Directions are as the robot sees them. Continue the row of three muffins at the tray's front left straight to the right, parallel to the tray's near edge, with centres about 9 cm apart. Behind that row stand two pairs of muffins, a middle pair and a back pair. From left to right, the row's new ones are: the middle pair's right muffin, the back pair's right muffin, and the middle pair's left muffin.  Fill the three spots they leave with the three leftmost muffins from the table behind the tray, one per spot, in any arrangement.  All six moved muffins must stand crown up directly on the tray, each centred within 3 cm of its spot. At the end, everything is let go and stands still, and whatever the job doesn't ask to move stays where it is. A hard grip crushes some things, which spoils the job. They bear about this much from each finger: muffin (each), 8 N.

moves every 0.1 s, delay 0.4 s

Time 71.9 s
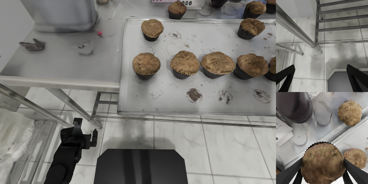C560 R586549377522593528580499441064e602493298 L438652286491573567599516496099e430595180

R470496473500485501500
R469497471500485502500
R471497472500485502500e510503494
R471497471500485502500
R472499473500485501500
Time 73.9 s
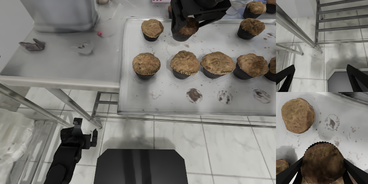C560 R533556334491594534597499526064e605498297 L438652286491573567599516496099e430595180

R500513495
R499510496
R499507496
R499507496
R499507497
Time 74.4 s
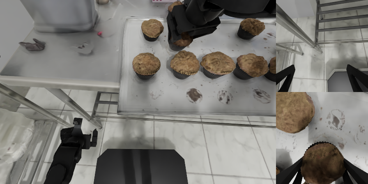C560 R533564333491594534596499526064e605504299 L438652286491573567599516496099e430595180

R499509496
R499507497
R499504497
R499502497
R500502497
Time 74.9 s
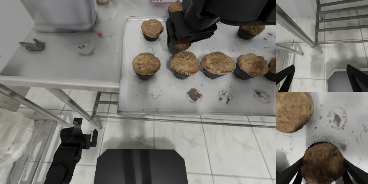C560 R533567333491594534596499526064e605506300 L438652286491573567599516496099e430595180

R499502497
R500502497
R499502497
R500502497
R500501498
R500501498
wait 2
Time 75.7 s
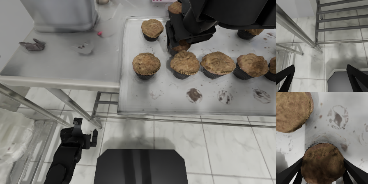C560 R533569333491594534596499526064e605507300 L438652286491573567599516496099e430595180

R500501499499500500525
R500501499499500500525
R501499501500501500515
R501497502
R500497502
R500498502
R500498502
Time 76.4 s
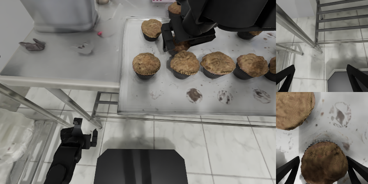C560 R533570332491594533596500527087e605508300 L438652286491573567599516496099e430595180

R500486502
R500475502
R500465503502500501509
R499462502501500501509
R507466506501501501506
R515468512502503501500
R528479518500506501500
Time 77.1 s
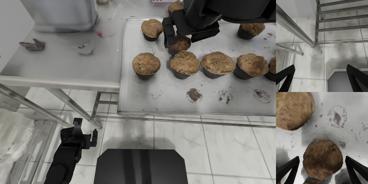C560 R533564332492594533596499527090e605504299 L438652286491573567599516496099e430595180

R533486523500507501500
R537495525500508500500
R538499525500508500500
R537499524500507500500e518506487
R538498525501507500500
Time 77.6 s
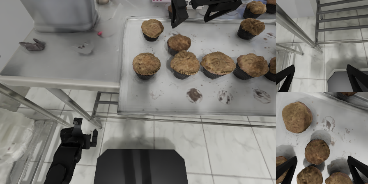C560 R538551336491594534596499527097e609495294 L438652286491573567599516496099e430595180

R537501524500507501500
R537503523500508501500
R538503524500508500500
R539504523499507500500
R539504523499507500500
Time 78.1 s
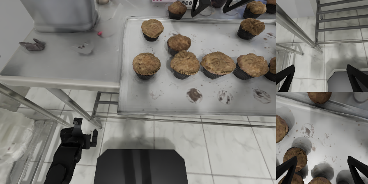C560 R552549344494594534598499521097e616495288 L438652286491573567599516496099e430595180

R541504523500508500500
R541504523500508500500
R539504522500507500500
R540504522499508500500
R542505522499508500500
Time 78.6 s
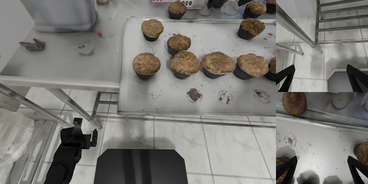C560 R568549355495594535599500513097e621496283 L438652286491573567599516496099e430595180

R542505522500508499500
R543505521500508499500
R542504521499507500500
R542504521499508500500
R541504521500508500500
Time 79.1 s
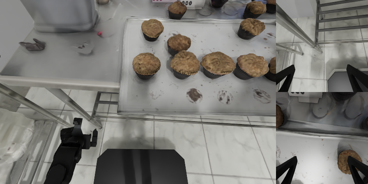C560 R582549365497594535600501507097e623497282 L438652286491573567599516496099e430595180

R539505521499507499500
R536505521499506499500
R533504521500506499500
R531504517500506500500
R528504514499506499500
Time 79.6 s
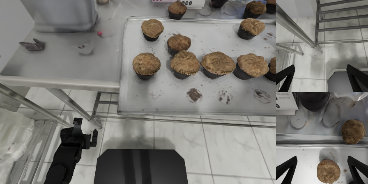C560 R598550373499594535600501499097e623498282 L438652286491573567599516496099e430595180

R523504512499505499500
R518504510500504500500
R513505506
R512504504
R509503504
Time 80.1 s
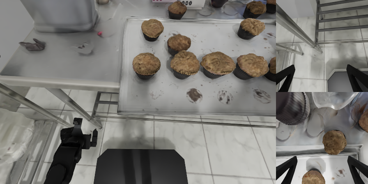C560 R612550382502594535600501492097e619499287 L438652286491573567599516496099e430595180

R508503505
R508504505
R509504505
R509503505
R507503503
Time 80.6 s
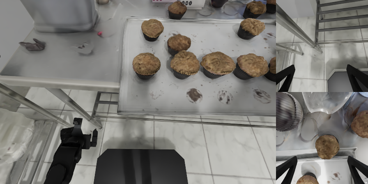C560 R617550385502594535599501490097e617500289 L438652286491573567599516496099e430595180

R504504501
R501504500e496497502
R501504500e496497502
R502501500
R501496502
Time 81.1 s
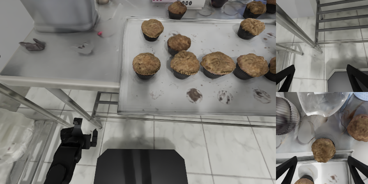C560 R620550387503594535599501490097e614500291 L438652286491573567599516496099e430595180

R500497501
R501498501
hold
hold
hold
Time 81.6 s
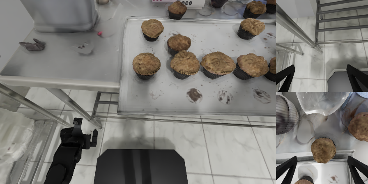C560 R620552386502594534599501489097e614500292 L438652286491573567599516496099e430595180

hold
hold
hold
R501510500500501499500
R502521500
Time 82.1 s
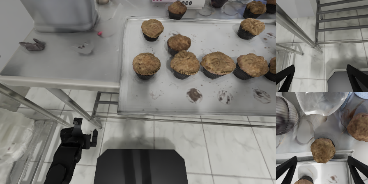C560 R620552387503594534599501489097e614500292 L438652286491573567599516496099e430595180

R500530498
R500534496497500500500
R500528496
R500521498
R500517498
R499516498
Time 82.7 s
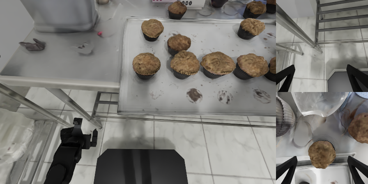C560 R621557387504593536599500488097e613502292 L438652286491573567599516496099e430595180

R499514498
R499514498499500500495
R499514498499500500495
R499514497498500500495
R499513497498500501495
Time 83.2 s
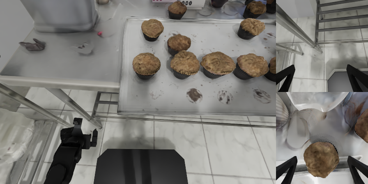C560 R621564387505594535599500488097e613505293 L438652286491573567599516496099e430595180

R499510498499500501495
R500507498499500500495
R499505498499500501495
R499505498499500501495
R499505498499500501495
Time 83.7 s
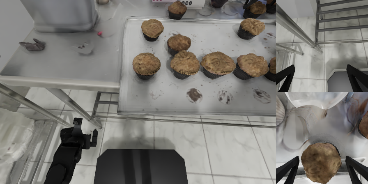C560 R621567387505594535599499488088e613507294 L438652286491573567599516496099e430595180

R499505499499500501495
R500503499
hold
hold
hold
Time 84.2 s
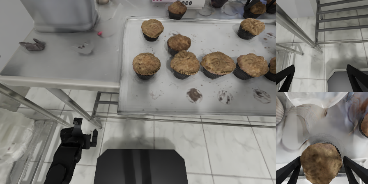C560 R621568387505594534599499488079e613507294 L438652286491573567599516496099e430595180

R500500500500500500495
R500500500500500500495
R500500500500500500495
R499500500500500500495
R500500500500500500495
R499500500500500500495
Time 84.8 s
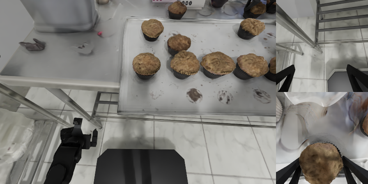C560 R621569387504594534599500488073e613508294 L438652286491573567599516496099e430595180

R500500500500500500495
R499500500500500500495
hold
hold
hold
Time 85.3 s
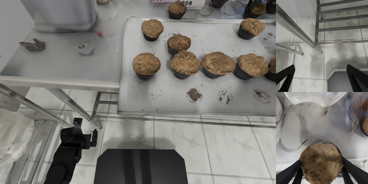C560 R621569387504594534599500488065e613508294 L438652286491573567599516496099e430595180

R500494500
R500489500
R500477501
R500467502
R500456504503500500500
R500454504503499499500
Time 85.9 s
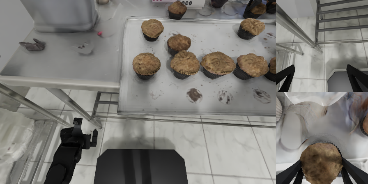C560 R621569386504594533599500488063e613507294 L438652286491573567599516496099e430595180

R500461503
R500467503
R501481502
R502489502
R504494501
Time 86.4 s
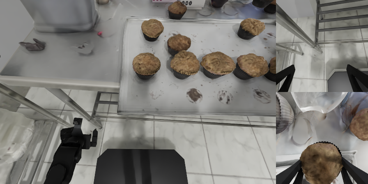C560 R621555386503594533599501488063e613501292 L438652286491573567599516496099e430595180

R504494501
R504494501
R503494501
R502494501
R502496500
R501499500
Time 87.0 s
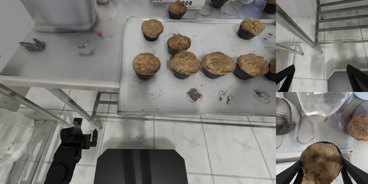C560 R620550387503594534599501489063e613499292 L438652286491573567599516496099e430595180

hold
hold
R490500496500498500500
R480500493500496500500
R466500488500490500500
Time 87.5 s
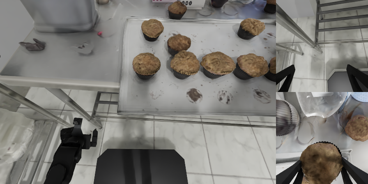C560 R620548387504594534599500489063e613498292 L438652286491573567599516496099e430595180

R464500485500489500500
R464501484500489500500
R464501485500489500500
R462501485500488501500
R463500485500489501500
R464500484500490501500
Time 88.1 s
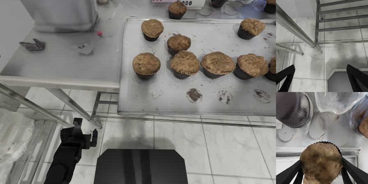C560 R609548384501594535600500498063e616497289 L438652286491573567599516496099e430595180

R463498484500489501500
R463498484500489501500
R463498485500490501500
R461498485500489501500
R460498485500489501500
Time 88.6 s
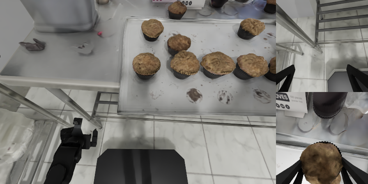C560 R592549378495594534599500515063e618496287 L438652286491573567599516496099e430595180

R458498485500489501500
R455498485500488501500
R456498484500488501500
R457497484500489502500
R458497484500489502500
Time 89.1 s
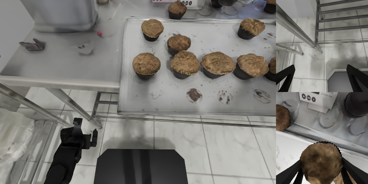C560 R576549372491594533596499529063e617495287 L438652286491573567599516496099e430595180

R458498484500488502500
R457499483500488501500
R458501483499489501500
R458502483499489501500e489505510
R461508484499490502500e489509511
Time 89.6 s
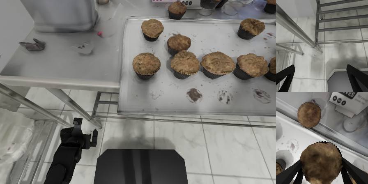C560 R559549366485594532589499545063e614494290 L438652286491573567599516496099e430595180

R464518484499490502500
R478530488498494500500
R488533491498497500500
R496529494
R498525494
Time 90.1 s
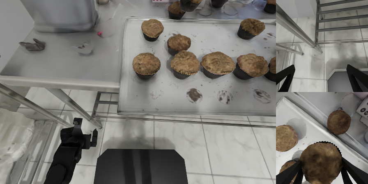C560 R541549361479593530581499559063e609495294 L438652286491573567599516496099e430595180

R498519495
R498518495
R498517495
R498515495
R498511495
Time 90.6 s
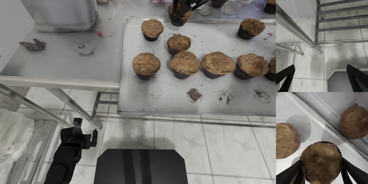C560 R537560360478593529579500561063e607500297 L438652286491573567599516496099e430595180

R498511496e501511502
R498512496e501512502
R496513495
R498508497
R498504497
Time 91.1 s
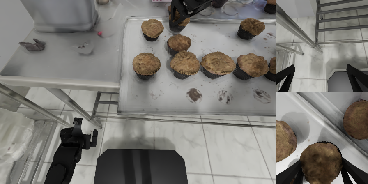C560 R537564359478593528579500561063e607502298 L438652286491573567599516496099e430595180

R498503497
R498503497
R498503497
R498503497
R498502497
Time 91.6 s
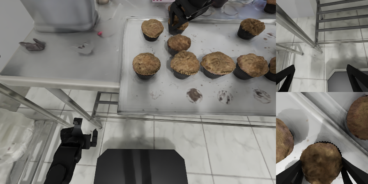C560 R537568359478594528579500561063e607505298 L438652286491573567599516496099e430595180

R498502497
R499501498
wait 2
R500501499500500500519
R500501499500500500519
R500500500500500500512
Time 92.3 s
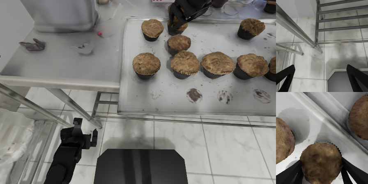C560 R536568359478594527579500562063e607506298 L438652286491573567599516496099e430595180

hold
R501499502
R501499501
R501488502
R501477501
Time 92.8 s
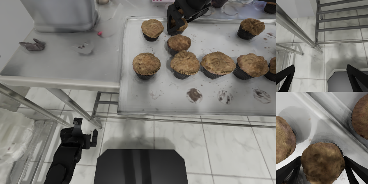C560 R536569358478594527578501562081e607506298 L438652286491573567599516496099e430595180

R500464503501500500515
R498457503501500501515
R500463512501503501509
R501469521501505501500
R502480531500507501500
R501486536500507501500
R503494537500507501500
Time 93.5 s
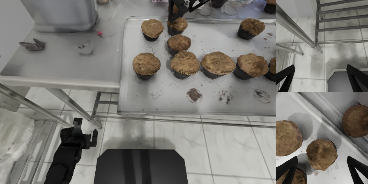C560 R536559358479594527578499562094e607501297 L438652286491573567599516496099e430595180

R505497533500507501500
R505499527499507500500
R504502522499505500500
R501503517499504500500
R502503511499503500500
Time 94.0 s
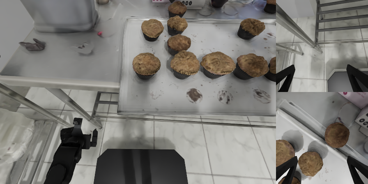C560 R538550372482594530584499555095e600498300 L438652286491573567599516496099e430595180

R501502509
R501502508
R501503509499502500500
R500504508
R500504508
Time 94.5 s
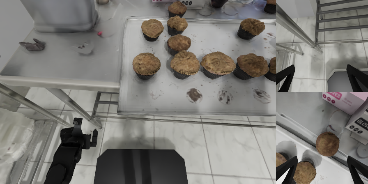C560 R539550381483593531587499550095e595498303 L438652286491573567599516496099e430595180

R500503508
R501503506
R500502503e494495501
R500503500e496495500
hold
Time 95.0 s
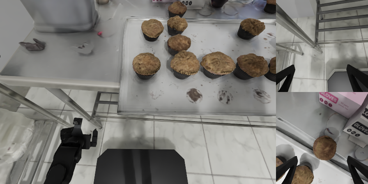C560 R540550384483593531587499549095e592498304 L438652286491573567599516496099e430595180

R498495501
R498495501
R498497501
hold
hold
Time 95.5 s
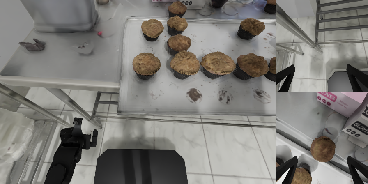C560 R541552385484594531588499548095e591498305 L438652286491573567599516496099e430595180

hold
hold
hold
R501510502500501501500
R501521505
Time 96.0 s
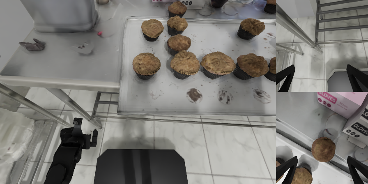C560 R540551385484594531588499548095e590498305 L438652286491573567599516496099e430595180

R502530502
R502534499
R501528498
R501520499
R501517499
R501516499
R501515499
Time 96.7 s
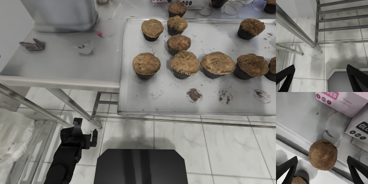C560 R540559387482593531588501547095e590501306 L438652286491573567599516496099e430595180

R501514499499500499495
R501513499499500499495
R501513500500500499495
R501512500500500499495
R502510499499500499495
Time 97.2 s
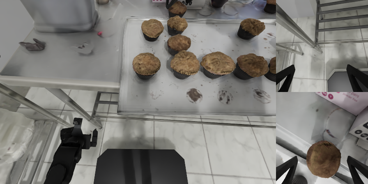C560 R540564387482593531588501547094e590504307 L438652286491573567599516496099e430595180

R501507499499500499495
R501506499500500499495
R501505499500500499495
R501506498500500499495
R501506499500500499495
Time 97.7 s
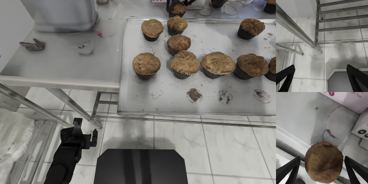C560 R540567387482594530588502547084e590506307 L438652286491573567599516496099e430595180

R501505499
R500503499
hold
hold
hold
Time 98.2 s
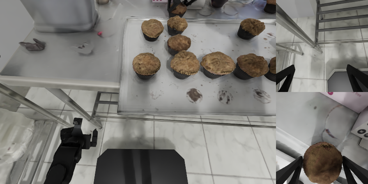C560 R540568387483594531588501547075e590506307 L438652286491573567599516496099e430595180

R500500499500500500495
R500500499500500500495
R500500500500500500495
R500500500500499500495
R501500500500500500495
R502500500500500500495
R500500500499500500495
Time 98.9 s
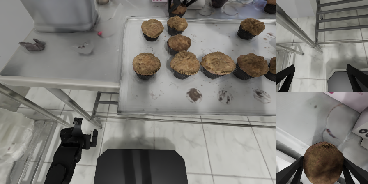C560 R540568387483594531588501547069e590506307 L438652286491573567599516496099e430595180

hold
hold
hold
hold
R500494501
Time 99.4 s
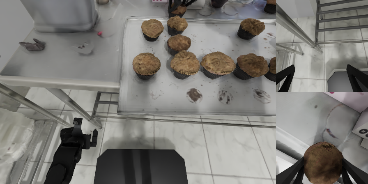C560 R540568387483594531588501547063e590506307 L438652286491573567599516496099e430595180

R500489501
R500477501
R499467502
R498456503503499501500
R497451503503499501500
R497457502
R497464502
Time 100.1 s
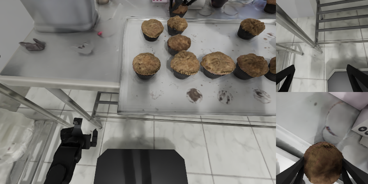C560 R541568386484595528588500547063e589506307 L438652286491573567599516496099e430595180

R498477502
R497486502
R497490502
R497491502
R497491502
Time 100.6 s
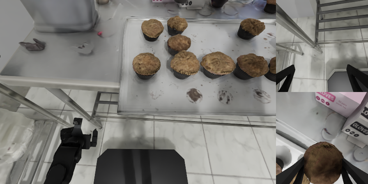C560 R541551386485594529588499548063e590497305 L438652286491573567599516496099e430595180

R496491501
R497492501
R497494501
R499498500
hold
hold
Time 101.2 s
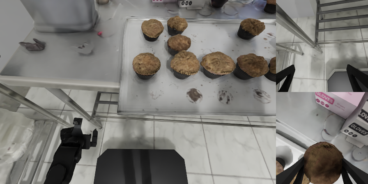C560 R541550386484594530588499548063e590497305 L438652286491573567599516496099e430595180

hold
R495500491
R489500482500501500500
R481500470500500500500
R480500466
R480500465500499500500
R480500465500500500500
